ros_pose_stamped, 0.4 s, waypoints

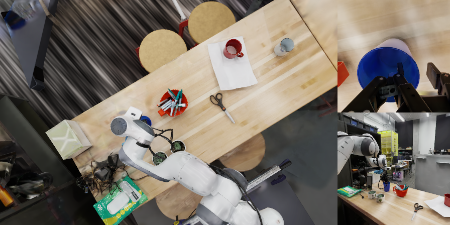R 674 189 76, -3 -10 -99, 27 96 -10, 41. Camera 544 82 1439, 7 -5 -100, -55 -83 0
pose: {position: {x: 0.6740, y: 0.1887, z: 0.0762}, orientation: {x: -0.135, y: -0.990, z: 0.052, w: 0.007}}
gripper: {position: 0.0408}

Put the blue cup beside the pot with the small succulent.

pose: {position: {x: 0.6740, y: 0.1887, z: 0.0762}, orientation: {x: -0.135, y: -0.989, z: 0.052, w: 0.007}}
gripper: {position: 0.0003}
